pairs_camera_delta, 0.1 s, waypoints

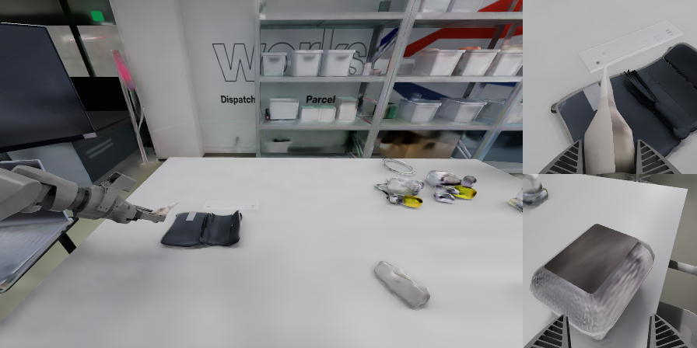R 860 276 385, 70 42 58, 37 49 -79, 71. L -379 152 687, 33 37 87, 87 25 -43, 45. Base. Camera 639, 0 -86 -50

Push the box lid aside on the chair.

R: position x=+8 y=+7 z=-2 rotation rx=-0.4 ry=+1.3 rz=+0.5 grip=+1 | L: position x=+0 y=+1 z=+1 rotation rx=+0.3 ry=+0.3 rz=-0.4 grip=-5 | base forward=+0 left=-1 turn_left=+0.0
